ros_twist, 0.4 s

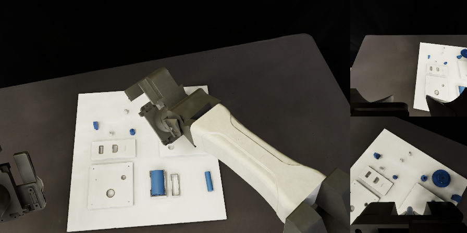R 426 -49 90, 44 20 -88, 42 -91 0, 13. L 336 251 209, 71 0 -70, -1 -100 -1, 74. Camera 146 -1 754, 44 -11 -89, -25 -97 -1

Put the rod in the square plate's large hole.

right_twist: {linear: {x: -0.059, y: 0.130, z: -0.004}, angular: {x: -0.04, y: 0.07, z: 0.30}}
right_gripper: {position: 0.000}
left_twist: {linear: {x: 0.000, y: 0.000, z: 0.000}, angular: {x: 0.00, y: 0.00, z: 0.00}}
left_gripper: {position: 0.074}
